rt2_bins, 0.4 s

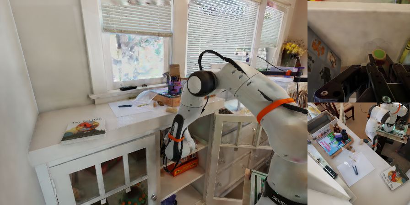R 611 -226 35, 49 -17 -85, 36 93 3, 19. Camera 129 540 697, 55 -78 -29, -82 -57 -2

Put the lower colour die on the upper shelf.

0 131 128 125 127 127 128 255
